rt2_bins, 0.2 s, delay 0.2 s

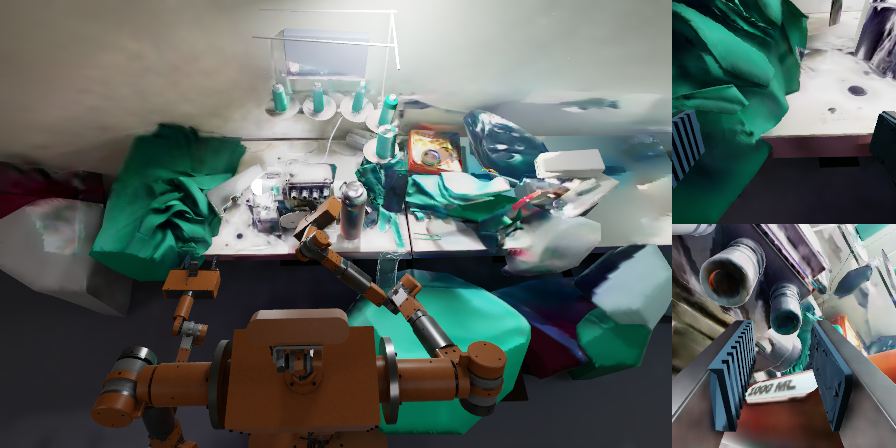R 607 -43 212, 87 -22 -45, 19 -69 70, 29. L 458 389 78, 92 0 -39, -2 -100 -4, 88. Camera -120 -44 1336, 50 -3 -87, -2 -100 2

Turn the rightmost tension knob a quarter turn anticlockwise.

0 132 127 127 128 127 128 173 128 128 128 128 128 128 0
